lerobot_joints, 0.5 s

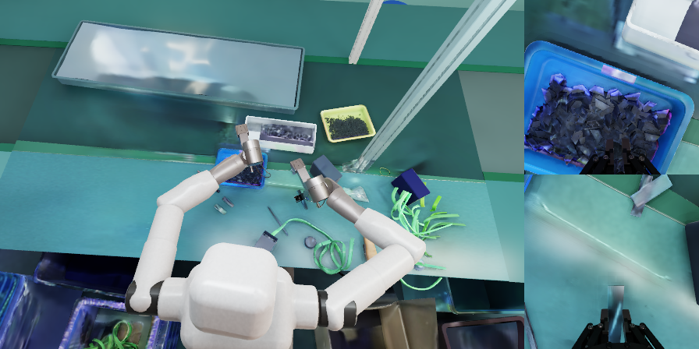R joints 70 55 -91 -102 115 56 -42, 415 -208 51, 18 9 -98, 43 -90 0, 16. L joints -68 2 77 -53 -137 22 80, 548 36 59, 26 9 -96, 31 -95 0, 9. Camera 23 -46 1250, 38 1 -93, 6 -100 1
{"right_j1.pos": 70.1, "right_j2.pos": 54.8, "right_j3.pos": -91.0, "right_j4.pos": -102.2, "right_j5.pos": 114.7, "right_j6.pos": 55.7, "right_j7.pos": -41.7, "right_grip.pos": 23, "left_j1.pos": -67.8, "left_j2.pos": 2.4, "left_j3.pos": 77.1, "left_j4.pos": -53.0, "left_j5.pos": -136.8, "left_j6.pos": 22.2, "left_j7.pos": 79.5, "left_grip.pos": 13}

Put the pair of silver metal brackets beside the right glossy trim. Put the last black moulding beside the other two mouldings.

{"right_j1.pos": 71.0, "right_j2.pos": 52.8, "right_j3.pos": -90.9, "right_j4.pos": -108.0, "right_j5.pos": 119.8, "right_j6.pos": 51.4, "right_j7.pos": -49.2, "right_grip.pos": 2, "left_j1.pos": -69.8, "left_j2.pos": 13.4, "left_j3.pos": 80.5, "left_j4.pos": -67.1, "left_j5.pos": -138.4, "left_j6.pos": 35.0, "left_j7.pos": 74.7, "left_grip.pos": 4}
